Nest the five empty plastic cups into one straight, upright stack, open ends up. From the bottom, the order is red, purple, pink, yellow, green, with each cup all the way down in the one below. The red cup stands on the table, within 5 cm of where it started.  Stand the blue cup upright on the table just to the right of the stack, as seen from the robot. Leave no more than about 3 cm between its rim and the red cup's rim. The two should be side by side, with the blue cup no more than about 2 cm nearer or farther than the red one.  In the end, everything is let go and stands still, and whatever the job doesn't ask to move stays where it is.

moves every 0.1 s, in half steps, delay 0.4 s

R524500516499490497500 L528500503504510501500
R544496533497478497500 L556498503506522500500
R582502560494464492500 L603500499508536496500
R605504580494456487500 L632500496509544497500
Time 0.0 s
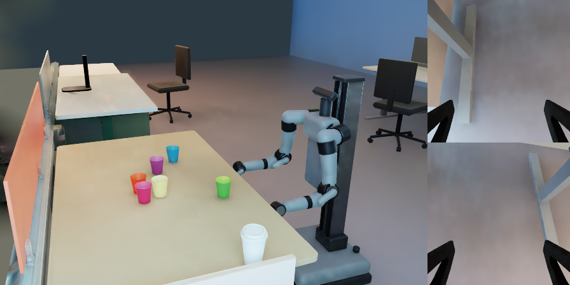C520 R489771771424564489471481594089e606720798 L535775635435567463470522593089e644720682

R614494583495452490500 L640488501509548497500
R613484572495450490500 L636482508512550495500
R610468563495448490500 L620456513511550497500
R604454561493448489500 L611438513511550497500
R581440541492454491500 L579430517511546497500
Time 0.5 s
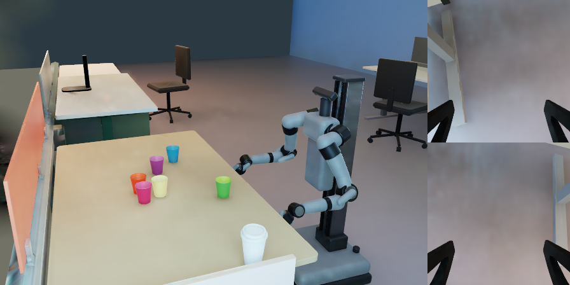C520 R504769782433566467447488584089e618718816 L554772636427567488495513599089e665718675

R562438522495460490500 L551432516509540497500
R535446501496470494500 L522446516507528498500
R513452498496478499500 L506454506504520499500
R507474490496488499500 L502480507503510499500
R505492491 L499494502e499506504
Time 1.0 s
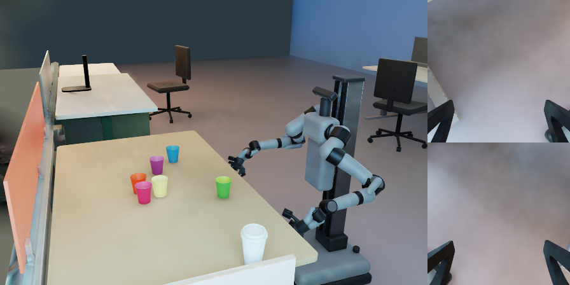C520 R527758799457568441418498557089e635706837 L579757637430567524534502594089e690705668

R502496494 Le498508506
R502496494
R502496494 L497496501
R502496494
R501496496
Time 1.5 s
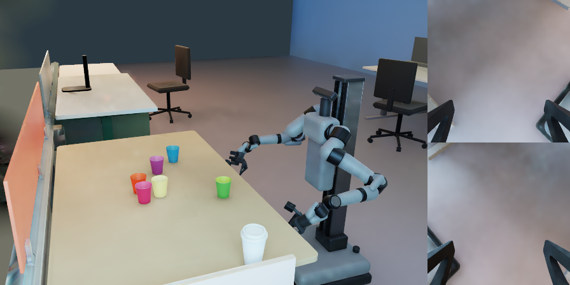C520 R530751799465568435412500547089e635703840 L582750639434567534545499589089e692702666

R501496498
hold
hold
hold
R500486500e500486500 L500488500e500486500
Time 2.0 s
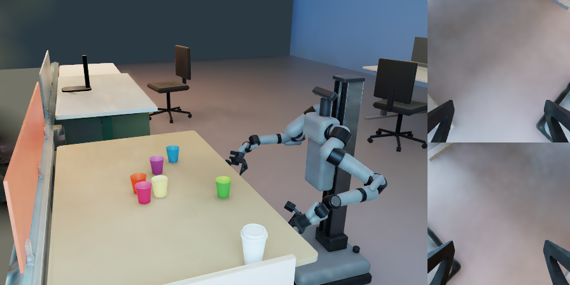C520 R530750799466567434411500547089e635703840 L581750639434567534546500589089e692703666

R500472500e500472500 L500474500e500472500
R498466499e499462497 L499462497e497462501
R497462501e499454496 L501458498e499454504
R497458503e499454496 L499456502e499452502
R496458505e499456496 L500458500e499454504
R499458502e500452494 L501458498e498450506
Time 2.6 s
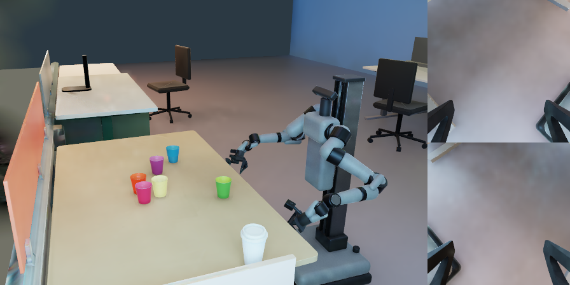C520 R530748798466567434411500546089e635701841 L581748639434566534546500589089e692702666

R499456504e499452496 L502458501e499450504
R497458503e500454494 L502460501e499452504
R499460504e501452492 L503458499e498450506
R496458505e500452494 L501456498e499450504
R496460505e498454493 L500460500e498452506
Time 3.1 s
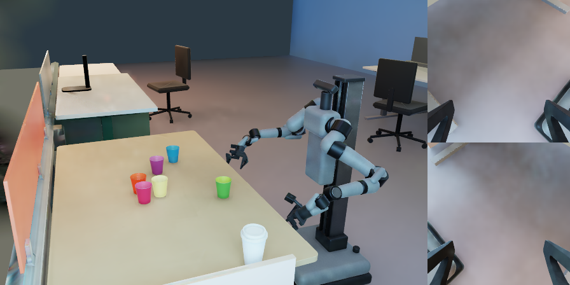C520 R530738798466567433411500545089e635692841 L581738639434566534546500589089e692693666

R499462502e501450492 L503458499e498448508
R496456505e500452494 L502458501e498450506
R494454506e499454496 L501454498e499450502
R494458506e499456496 L501458498e499452504
R497460503e500452494 L501458498e498450506
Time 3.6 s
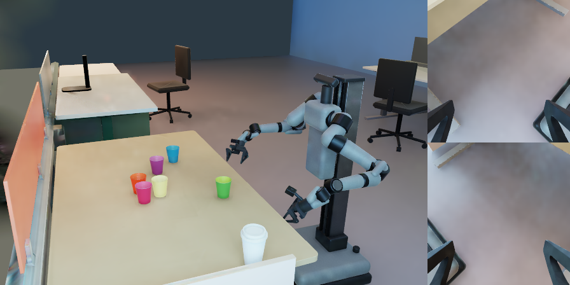C520 R531730798467567433411501545089e635683841 L581730639434567534546500589089e692684666

R496456505e499452496 L500458500e499450504
R494458504e500454494 L501460498e499452504
R497458503e500452494 L503458499e498450506
R498458506e500452494 L503458499e498450506
R496458507e500454494 L501460498e498452506
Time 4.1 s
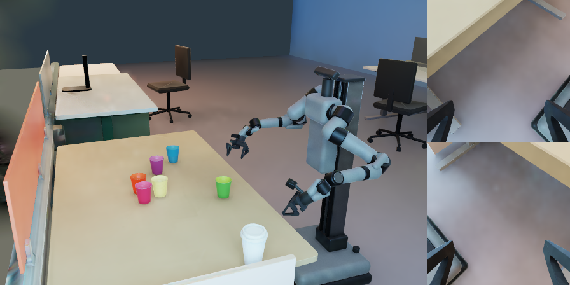C520 R530721798467567434411501545089e635674841 L581721639434567534546500589089e692675666

R499460502e501450492 L501458498e498448506
R497458503e500452494 L502458501e498450506
R494456506e499454496 L501454496e499452502
R494458504e499456496 L501458496e499454504
R497458503e500452494 L501458498e499450504
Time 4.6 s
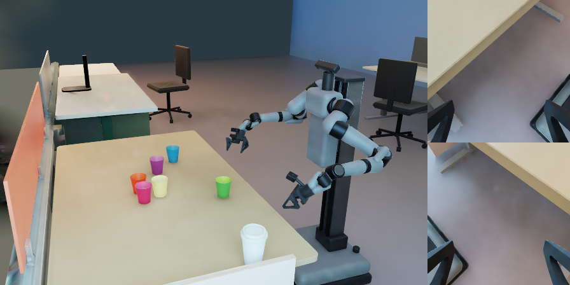C520 R530713798467567434411500545089e635667841 L581713639434567534546500589089e692667666

R496456505e499452496 L500458500e499450504
R496458507e500454494 L501460498e499452504
R497458503e500452494 L503458497e498450506
R496458505e500452494 L502456501e499450504
R496458505e500454494 L501458498e498452506
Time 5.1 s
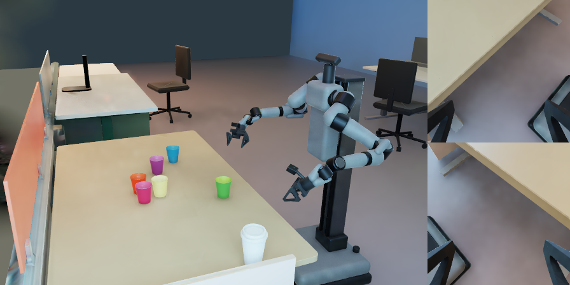C520 R531705798467567433411501545089e635658841 L581704639434567534546500589089e691658666

R497458503e501450492 L503458499e498448508
R497458503e500450494 L500458500e498450506
R496456505e499454496 L499454497e497452501
R496458507e499456496 L501458496e499454504
R496458505e500452494 L501458496e499450504
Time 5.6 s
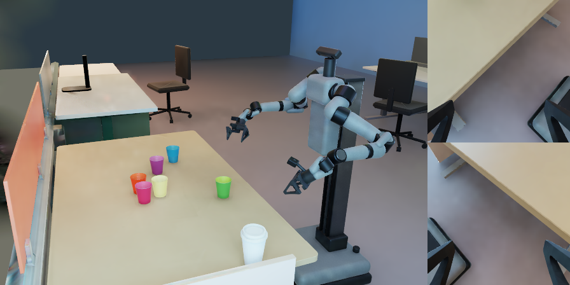C520 R531695798467567434411501545089e635648841 L581695639434567534546500589089e692649666

R497458503e499452496 L501456498e499450502
R494458504e498454493 L501460498e499452504
R497458503e501452492 L501458496e498450506
R498458506e500452494 L503458499e498450506
R496460505e500454494 L501458498e498452506
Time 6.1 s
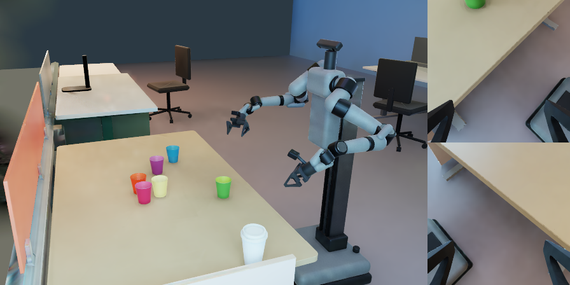C520 R530686798467567434411500545089e635639841 L581686639434567534546500589089e692640666

R499460502e501450492 L503458499e498448508
R496464505e500456494 L502462501e498454506
R494474506e499474496 L501476498e499470502
R494490506e499488496 L501490498e499486502
R496498505e499494496 L501496498e499492504
